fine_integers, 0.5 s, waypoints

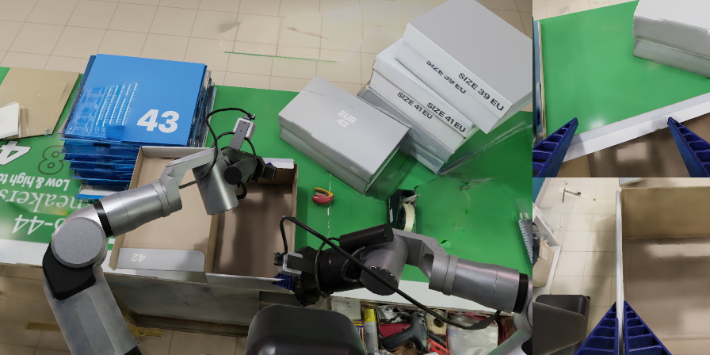R 282 15 100, -3 74 -67, 100 3 0, 7. L 586 109 129, 69 -18 -70, -25 -97 0, 103. Camera 19 28 1030, 49 3 -87, 10 -100 2
28229,1510,9988,-16941,-17490,-7487,708,58563,10878,12943,27824,-3519,11754,10295

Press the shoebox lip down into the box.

28233,1506,9987,-16934,-17503,-7462,0,58257,10638,11994,28528,-3025,11882,10335
